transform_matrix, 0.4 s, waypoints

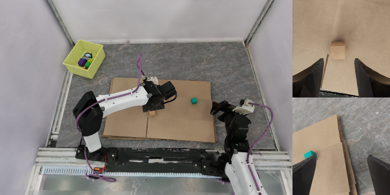R 275 -288 117, 97 -1 -24, -10 -92 -38, 85. L 242 52 103, 44 14 -89, 29 -96 -1, 51. Camera -166 -6 977, 46 10 -88, 13 -99 -4
right matrix: 0.221 -0.100 0.970 0.275 -0.390 -0.921 -0.006 -0.288 0.894 -0.377 -0.242 0.117; gripper: 0.085
left matrix: 0.851 0.291 0.437 0.242 0.253 -0.957 0.144 0.052 0.460 -0.012 -0.888 0.103; gripper: 0.051

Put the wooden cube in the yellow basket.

right matrix: 0.220 -0.099 0.971 0.275 -0.390 -0.921 -0.006 -0.288 0.894 -0.377 -0.241 0.117
left matrix: 0.851 0.288 0.439 0.242 0.250 -0.958 0.143 0.057 0.462 -0.012 -0.887 0.053; gripper: 0.052
